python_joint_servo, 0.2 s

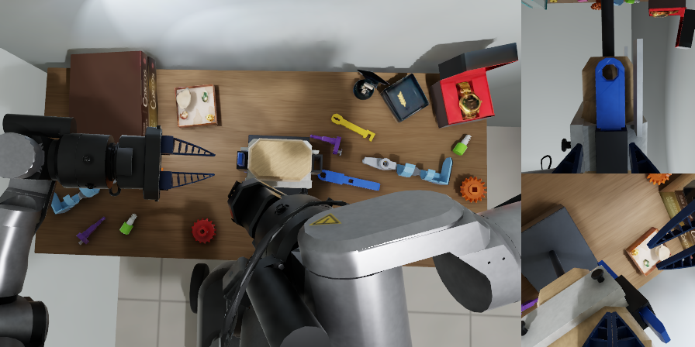R joints -98 -50 59 -129 -86 84 -137, 296 24 343, 24 28 -93, 42 83 37, 0. L joints -21 48 -12 -85 126 80 0, 344 118 250, -1 -97 -26, 100 -1 0, 30. Camera 292 5 858, 6 4 -100, 1 -100 -4
right.servo_j([-1.709, -0.866, 1.030, -2.248, -1.507, 1.460, -2.390])
right.gripper.move(0.000)
left.servo_j([-0.368, 0.844, -0.218, -1.480, 2.202, 1.388, -0.006])
left.gripper.move(0.030)

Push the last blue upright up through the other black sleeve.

right.servo_j([-1.553, -0.902, 0.879, -2.179, -1.610, 1.478, -2.390])
left.gripper.move(0.029)
